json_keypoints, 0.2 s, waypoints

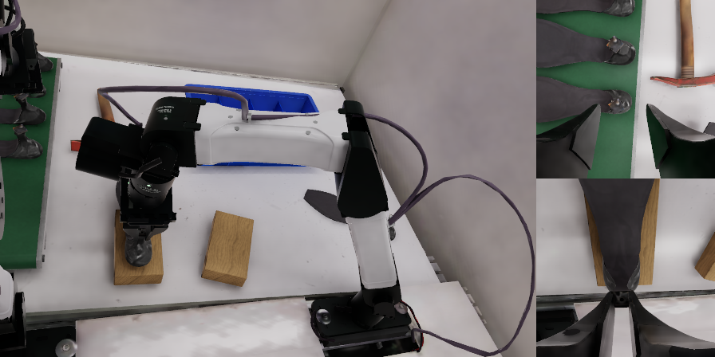R 149 106 109, 32 -3 -95, -4 -100 1, 14. L 389 302 185, 74 -6 -67, 6 -99 15, 46. Camera -267 192 715, 61 -39 -69, -25 -92 30
{"right": {"points": [110.4, 109.1, 222.1, 150.1, 122.8, 108.4, 148.6, 88.7, 108.9]}, "left": {"points": [300.2, 309.0, 266.1, 390.8, 269.7, 190.3, 386.7, 334.6, 180.3]}}

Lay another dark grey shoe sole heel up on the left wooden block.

{"right": {"points": [110.9, 105.8, 204.1, 150.6, 112.7, 90.7, 149.7, 92.7, 90.9]}, "left": {"points": [300.2, 310.1, 265.6, 390.1, 269.4, 189.8, 386.9, 334.6, 179.7]}}
